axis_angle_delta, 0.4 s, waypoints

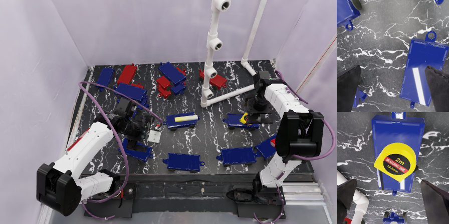R 347 -300 99, 13 -17 -98, -99 4 -14, 91. L 206 171 136, 13 -55 -83, -94 20 -28, 92. Camera -175 15 939, 53 6 -84, 4 -100 -5

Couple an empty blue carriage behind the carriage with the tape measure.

right position: 0.1 -0.2 -0.4; rotation: -0.25 -0.43 -0.87 0.6; gripper: 9.2
left position: -2.1 4.9 -4.8; rotation: 0.44 0.23 -0.87 9.3; gripper: 9.2
